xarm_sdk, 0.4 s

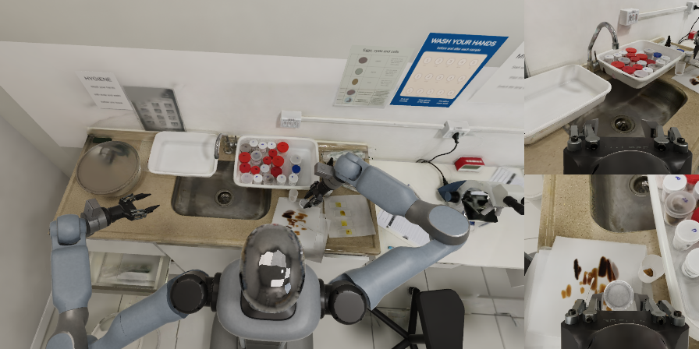R 413 -147 81, -10 39 -92, 99 -7 -14, 43. L 337 453 186, 60 -62 -50, -71 -70 2, 61. Camera -110 22 1268, 48 2 -88, 6 -100 1
right.set_servo_cartesian([413.3, -147.3, 81.0, -171.4, -22.0, 82.5])
right.set_gripper_position(354)
left.set_servo_cartesian([336.9, 453.1, 186.0, 177.2, -59.7, -43.1])
left.set_gripper_position(503)

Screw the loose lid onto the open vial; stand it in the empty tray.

right.set_servo_cartesian([418.6, -126.6, 114.5, -143.3, -32.5, 53.3])
right.set_gripper_position(201)
left.set_servo_cartesian([366.0, 334.3, 202.0, 174.5, -65.2, -56.4])
left.set_gripper_position(492)
